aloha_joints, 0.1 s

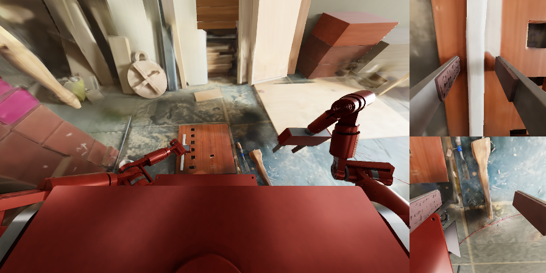R joints 140 -59 -101 -101 50 141 26, 372 -410 385, 0 1 -100, -1 -100 -1, 94. L joints -112 -107 132 -34 7 53 -50, 510 189 41, 21 1 -98, 3 -100 0, 45. Torso joints 160. Base. Camera 115 2 928, 53 0 -85, 0 -100 0
[-1.956, -1.860, 2.306, -0.589, 0.123, 0.922, -0.881, 0.48, 2.452, -1.021, -1.761, -1.759, 0.875, 2.469, 0.446, 1.00, 0.160, 0.000, 0.000, 0.000]

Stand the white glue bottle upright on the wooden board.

[-1.955, -1.857, 2.305, -0.598, 0.125, 0.925, -0.881, 0.48, 2.452, -1.021, -1.761, -1.759, 0.875, 2.469, 0.446, 1.00, 0.160, 0.000, 0.000, 0.000]
